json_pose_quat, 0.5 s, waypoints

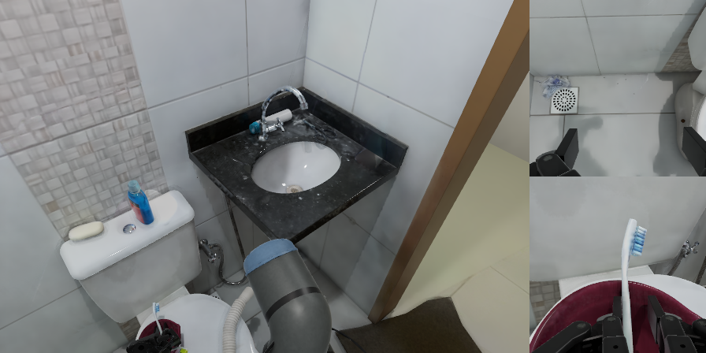R 440 -8 -375, 80 -37 -47, -32 -93 19, 24. L 371 363 -70, 47 1 -88, 2 -100 0, 87. Camera -118 1 701, 60 -43 -68, -58 -81 1
{"right": {"position": [0.440, -0.008, -0.375], "rotation": [0.166, 0.852, -0.093, 0.488], "gripper": 0.024}, "left": {"position": [0.371, 0.363, -0.070], "rotation": [0.004, -0.970, -0.007, -0.245], "gripper": 0.087}}

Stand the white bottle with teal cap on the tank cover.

{"right": {"position": [0.431, -0.005, -0.370], "rotation": [0.163, 0.851, -0.093, 0.490]}, "left": {"gripper": 0.088}}
